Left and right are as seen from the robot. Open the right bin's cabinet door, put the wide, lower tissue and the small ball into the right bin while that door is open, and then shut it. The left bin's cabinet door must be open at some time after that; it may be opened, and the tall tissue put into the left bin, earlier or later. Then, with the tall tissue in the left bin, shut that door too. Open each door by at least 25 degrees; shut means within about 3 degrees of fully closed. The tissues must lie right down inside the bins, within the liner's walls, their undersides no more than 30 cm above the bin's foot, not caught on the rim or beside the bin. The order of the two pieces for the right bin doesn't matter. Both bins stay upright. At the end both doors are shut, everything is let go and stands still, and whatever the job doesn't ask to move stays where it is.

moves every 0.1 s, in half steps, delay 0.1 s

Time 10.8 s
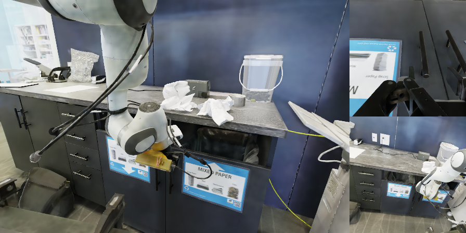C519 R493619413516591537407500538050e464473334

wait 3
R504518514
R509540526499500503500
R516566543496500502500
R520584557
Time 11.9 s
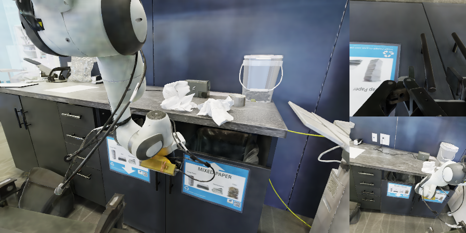C519 R496633422514593533407500537050e458490333

R510518518
R508510509
R507504506
R505504502
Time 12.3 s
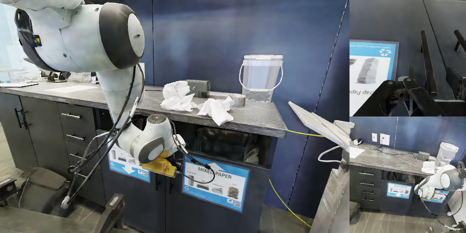C519 R496634424514593535407500537050e457495332

R504504498
R503502497
R500502496
hold
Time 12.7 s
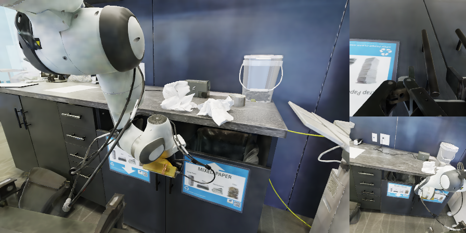C519 R497635424514593535407500537050e457495332

hold
hold
R501498497500500500460
R501498497500500500460
R501498497500500500460
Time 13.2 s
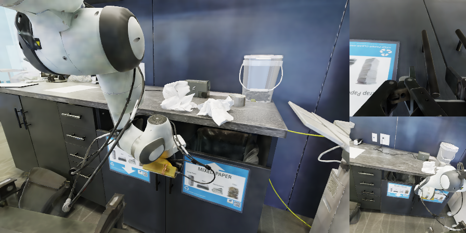C519 R497635424514593535407500537033e457496332

R501498497500500500462
R501498497500500500472
R499498498500500500481
R503498497500500500487
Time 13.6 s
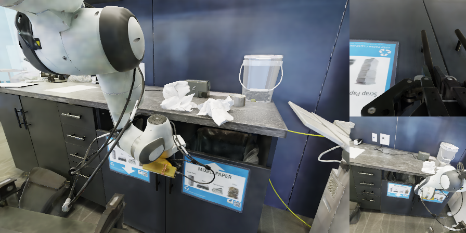C519 R496635424514593535407500537013e458495332

R503498497500500500487
R503498497500500500487
R503498497
R503498497
R503498497
R503498497
R496498476498496501490
R490498456496492502490
R482498418493486503490
R474496389488480503490
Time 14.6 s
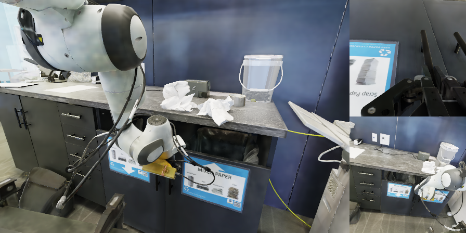C519 R495635419512593535406500533013e462491332

R473496361485478505490
R474496344482474503490
R480496332482474503490
R487496329482472503490
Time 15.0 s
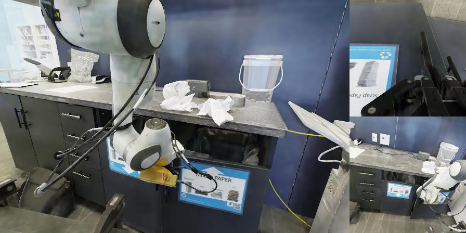C519 R491635403507595532403500523013e471483331

R495496328482474503490
R503496331481474502490
R512496340483476501490
R516496351483476501490
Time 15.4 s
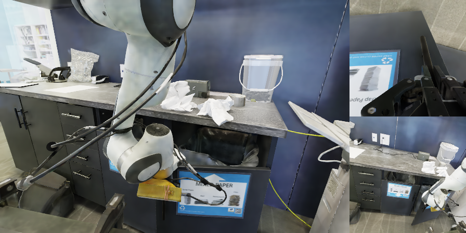C519 R491635380502597525400500509013e482476326

R518496381487482501490
R515496409489486500490
R511496445494490501490
R505494472496494500490
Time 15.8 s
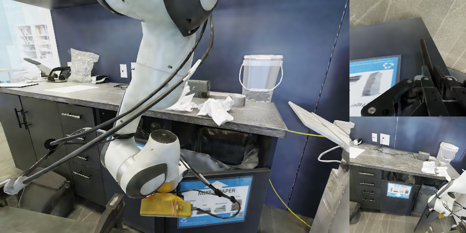C519 R493635364500598520400499501013e489473322

R500494491
R499494498
R498494501
R498494501
R498494501
R499494503
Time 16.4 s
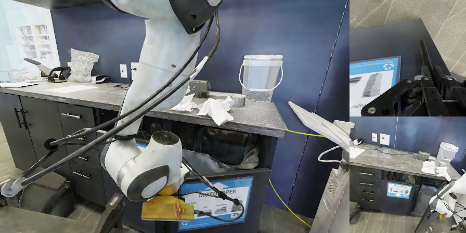C519 R493635363499598519400499500013e490472321

R497494503
R498494505
R498494505
R498494505
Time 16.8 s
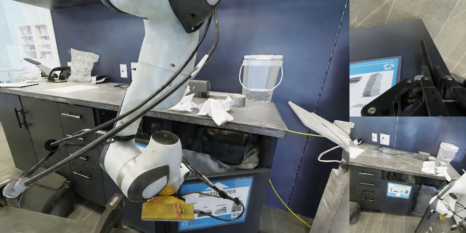C519 R493635363500598519400500499013e490472322

R498496505
R498496505
R498496505
R498496505500500500532
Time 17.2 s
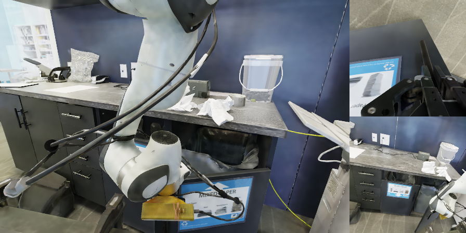C519 R493635363500598519400500499013e489472322

R498496505500500500532
R498496505500500500532
R502504499500502500523
R506516489498502501514
